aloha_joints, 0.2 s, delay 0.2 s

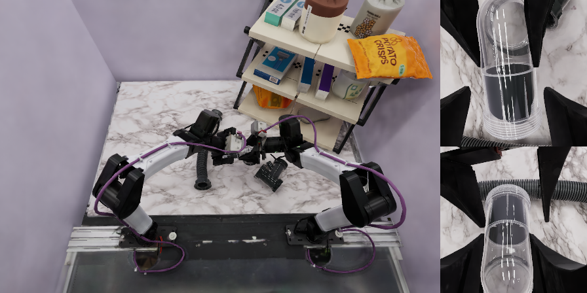R joints 21 84 42 12 -59 -29, 276 -46 149, 9 96 -25, 100 -9 3, 46. L joints -38 93 63 -17 36 50, 282 -9 132, 8 -80 -60, -96 10 -25, 74. Camera -156 39 940, 50 0 -87, -1 -100 0
[-0.661, 1.616, 1.104, -0.300, 0.623, 0.877, 0.86, 0.369, 1.459, 0.732, 0.204, -1.036, -0.506, 0.54]

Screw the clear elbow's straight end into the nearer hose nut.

[-0.623, 1.568, 1.108, -0.394, 0.654, 0.916, 0.86, 0.369, 1.459, 0.732, 0.206, -1.036, -0.506, 0.00]
